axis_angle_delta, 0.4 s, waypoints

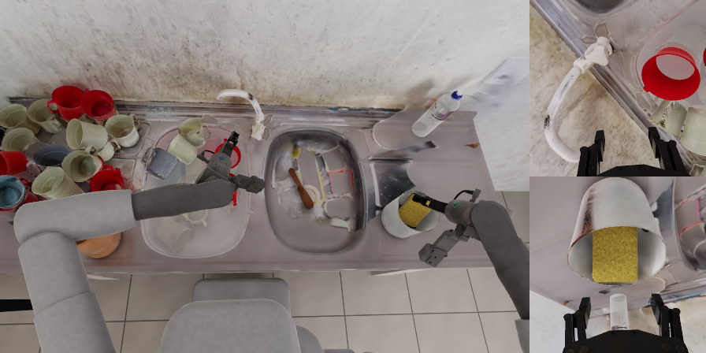R 368 -518 286, 42 -17 -89, 39 92 1, 72. L 557 46 257, 76 -7 -64, -49 57 -65, 54. Camera 135 2 1046, 37 -7 -93, -1 -100 8

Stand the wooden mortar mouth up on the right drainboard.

right rotation: -0.54 -0.82 -0.18 0.1; gripper: 7.2
left position: -6.2 12.3 5.7; rotation: -0.68 0.36 0.64 28.9; gripper: 3.6
